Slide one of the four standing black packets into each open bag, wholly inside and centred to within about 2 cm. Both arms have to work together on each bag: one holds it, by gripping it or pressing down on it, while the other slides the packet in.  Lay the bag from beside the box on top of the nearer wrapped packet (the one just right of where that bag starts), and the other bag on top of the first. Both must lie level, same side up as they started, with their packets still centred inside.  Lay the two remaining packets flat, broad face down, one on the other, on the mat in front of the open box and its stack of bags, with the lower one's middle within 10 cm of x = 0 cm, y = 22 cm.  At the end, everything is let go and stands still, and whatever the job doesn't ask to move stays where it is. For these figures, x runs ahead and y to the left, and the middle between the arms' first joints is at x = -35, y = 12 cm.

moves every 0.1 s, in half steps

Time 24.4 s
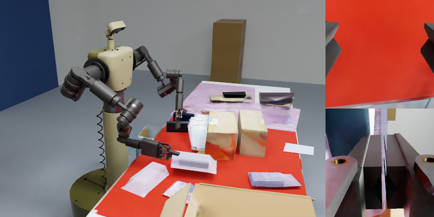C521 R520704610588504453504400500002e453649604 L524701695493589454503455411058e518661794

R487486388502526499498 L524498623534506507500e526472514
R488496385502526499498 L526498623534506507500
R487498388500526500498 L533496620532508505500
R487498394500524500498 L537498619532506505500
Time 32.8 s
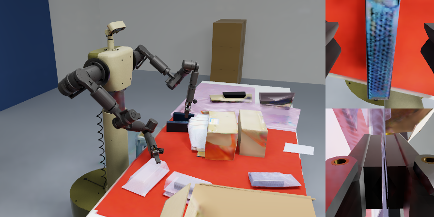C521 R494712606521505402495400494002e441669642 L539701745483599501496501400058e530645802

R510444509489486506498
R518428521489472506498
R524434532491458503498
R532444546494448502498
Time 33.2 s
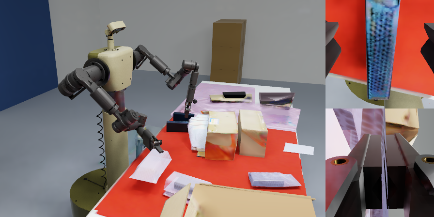C521 R498700611540501408499400499002e442669631 L539701745483599501496501400058e530645802

R531470550496446501498e485506429
R530492553498444501498e475512432
R528502554498444501498
R528502554498444501498
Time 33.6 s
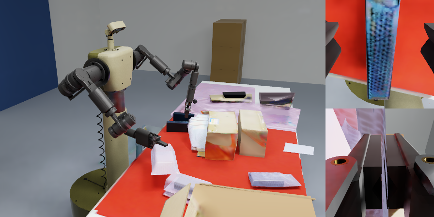C521 R506697625578500437499400499002e440669614 L539701745483599501496501400058e530645802

R529500555498444501498
R529500555498444501498
R527498552498446501498
R527498550496448501498
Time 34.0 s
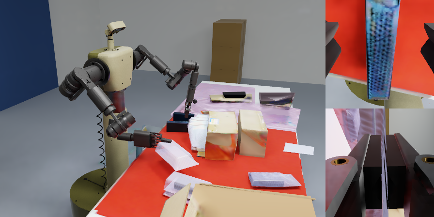C521 R512697637597500475500400499002e441661600 L539701745483599501496501400058e530645802

R522500543497456499498
R519500536497464499498
R514502527498472501498
R511506519498480501498
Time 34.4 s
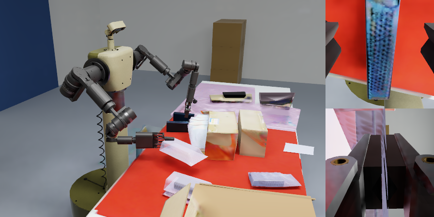C521 R515698644600500501500400498002e443653591 L539701745483599501496501400058e530645802

R507518514499486503498
R503526509501490504498
R503530509501492504498
R503530509501492504498
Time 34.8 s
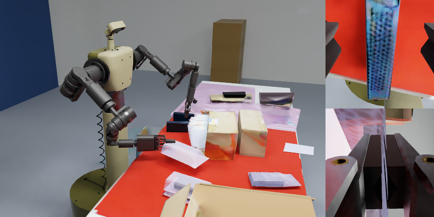C521 R517703647600503508503400496002e443652590 L539701745483599501496501400058e530645802

R502530510501492504498
R502532510501492504498
R503532509501490504498
R503532509501490504498
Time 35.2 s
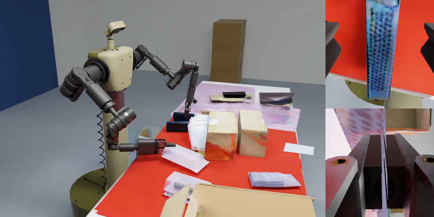C521 R517710649599506515507400494002e443652590 L539701745483599501496501400058e530645802

R503524508501494502498
R502518506501496502498
R501510504
hold
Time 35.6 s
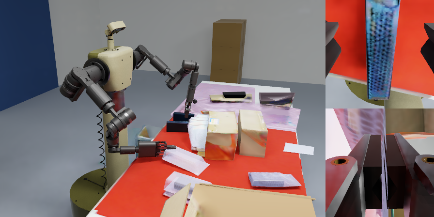C521 R518713650598507518508401493002e442653590 L539701745483599501496501400058e530645802

hold
hold
R500500500498500501521 L487508500
R500500500498500501521 L473516501501502502500
R499510498502498506518 L451532501
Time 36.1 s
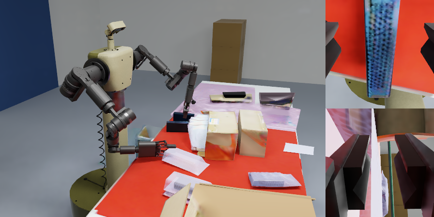C521 R517714650598508518509401493020e442653590 L535703745483598501496501400058e529647803

R498520501507498512505 L434544501500502500500
R491522505509500514500 L444548504
R484520510509500512500 L463548503500504500500
R459510528503500508500 L481550501
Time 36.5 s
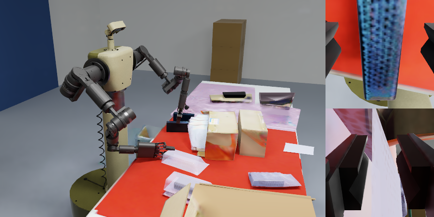C521 R516718651597515520517402488021e442652589 L526711745483599502494501400058e524655805

R435498545 L494550500
R449474536 L498536501e479528501
R470452522 L500524500e482524498
R484448510 L498512501
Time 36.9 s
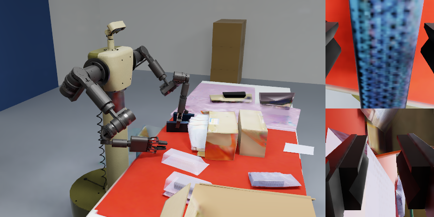C521 R505713659597516520519403487021e442654591 L525720746483599503493502400058e521660806

R493452505
R498466501
R498478501
R498490501
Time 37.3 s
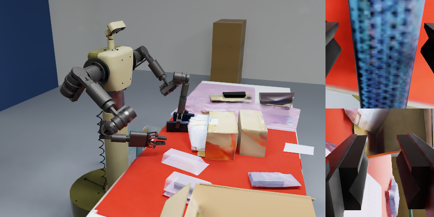C521 R504705660597516520519403487021e443651589 L525720746483599503493502400058e521661806

hold
hold
hold
R504498505506506504540 L500500500500500500460
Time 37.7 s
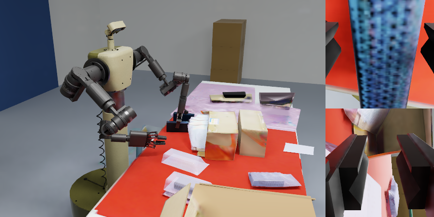C521 R504705659597517519519403486027e443651590 L525720746483599503493502400053e521661806

R508496510512512509540 L499500498500500500460
R511492519523524517540 L502500499500500500460
R516490526535536526526 L500500500500500500467
R516488532539540531514 L500500500500500500467
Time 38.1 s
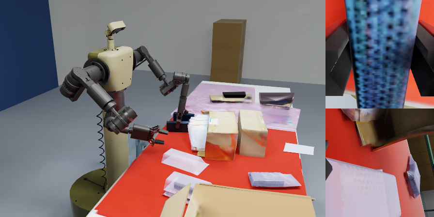C521 R507703663596526505526409467071e444655595 L525720745483599502494501400034e521661806

R514488533538542535506 L500500500500500500467
R510488534537542538500e530510583 L500482500
R507486536537542538500e533500584 L500464500e502496487
R500484536535540538500 L493446486491500503490e501498491
